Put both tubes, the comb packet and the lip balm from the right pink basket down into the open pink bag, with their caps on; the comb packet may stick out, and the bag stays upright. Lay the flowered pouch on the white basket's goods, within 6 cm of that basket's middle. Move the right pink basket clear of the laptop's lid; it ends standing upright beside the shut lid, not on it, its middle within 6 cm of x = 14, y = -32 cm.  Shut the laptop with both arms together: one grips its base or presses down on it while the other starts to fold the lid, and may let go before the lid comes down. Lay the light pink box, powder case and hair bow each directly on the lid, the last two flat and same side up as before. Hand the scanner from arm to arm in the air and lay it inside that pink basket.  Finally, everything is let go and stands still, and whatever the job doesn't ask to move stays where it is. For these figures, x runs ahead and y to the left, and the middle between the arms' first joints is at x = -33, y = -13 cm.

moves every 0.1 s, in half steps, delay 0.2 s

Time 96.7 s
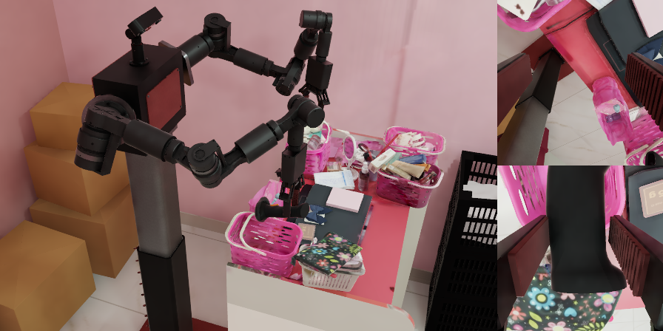C535 R533783573500600493545506589049e473717534 L558763695489599491558499418074e545735746

R478564491491498482490 Le513476536
R472568504494498489490 L501500504
R464572506
R469572507505500513490
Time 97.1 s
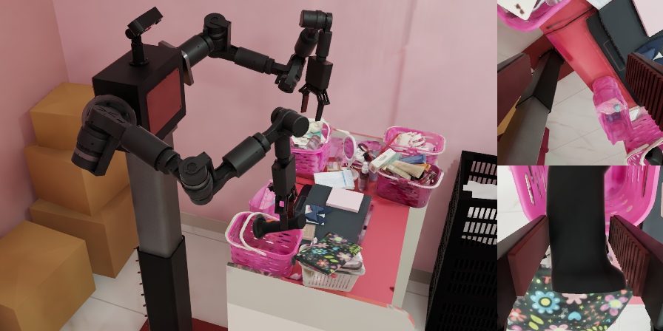C535 R529794573510599490540505591049e469722526 L558763695489599491558499418074e546733749

R471574508511500524490 Le509480526
R480576505513502531490 Le509480526
R485578505515500537490e518534557 L501500504
R491576505516504539490e525526576
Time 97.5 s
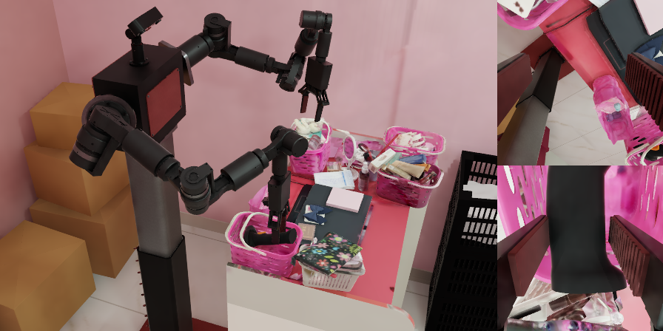C535 R524809573496600495538506592049e468729528 L557763695489599492558500418074e546732751

R494574506515504537490
R495562504511504530490
R496548506509504524490 Le506484517
R496524506505504515490 Le505486515
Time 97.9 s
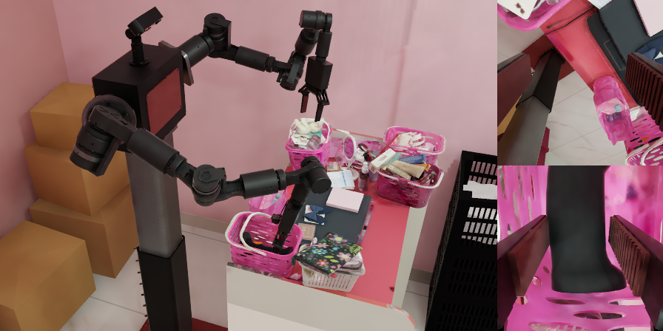C535 R523824573471596505537506593049e473731543 L557763695489599492558500418074e547731752

R494506508502504506490
hold
hold
hold
